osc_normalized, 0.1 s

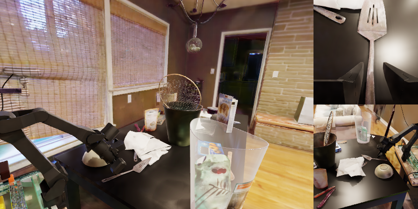R 278 -24 47, 57 -12 -81, -19 -98 2, 29. Camera -82 -591 516, 71 67 -23, 69 -72 3

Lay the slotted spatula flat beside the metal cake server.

[0.065, 0.018, 0.056, -0.009, 0.034, 0.210, 0.31]
